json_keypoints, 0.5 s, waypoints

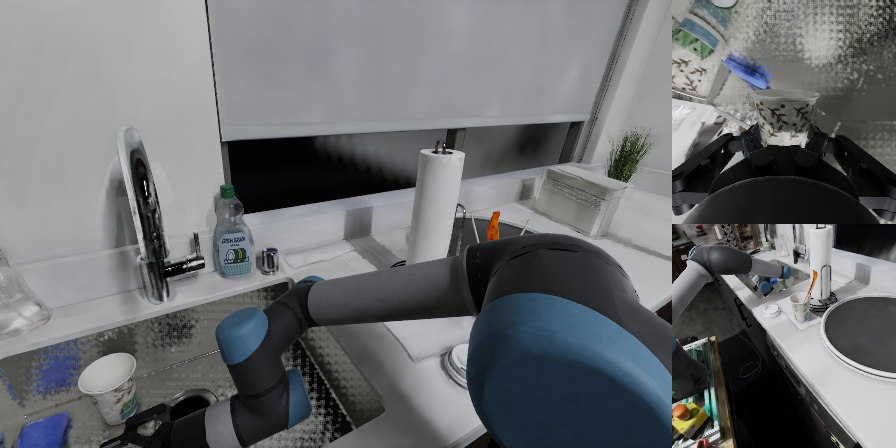R 508 762 -77, 7 96 -26, -90 -5 -44, 70. Camera 141 580 459, 84 -36 -41, -38 -92 4
{"arm": {"points": [500.1, 646.6, -45.7, 548.7, 764.6, -57.2, 467.9, 759.7, -96.6]}}

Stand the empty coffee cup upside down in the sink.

{"arm": {"points": [499.8, 645.0, -62.1, 552.4, 757.5, -93.9, 462.6, 763.7, -93.1]}}
